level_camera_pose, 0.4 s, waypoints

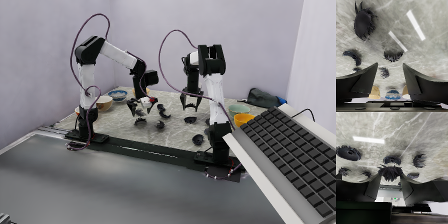R 117 510 1237, -1 100 5, 97 2 -22, 60. L -134 530 1212, 12 98 -16, -89 3 -46, 78. Camera 592, 0 40 92, 100 0 0
R529627559499600505597502478060 L467633553512598484411503454078

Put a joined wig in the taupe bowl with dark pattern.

R530628557500600500598500479054 L466632552509598482411500455078
